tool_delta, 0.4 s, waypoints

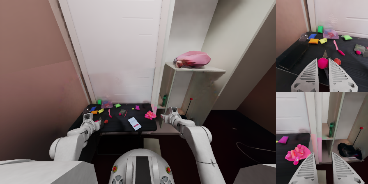R 252 555 530, 1 58 82, 100 0 -2, 59. L -355 568 462, -23 61 75, 96 0 29, 38. Base. Camera 633, 0 50 87, 100 0 0

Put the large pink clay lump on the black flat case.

R500500500500500500501 L506409511522500482462 B500500500
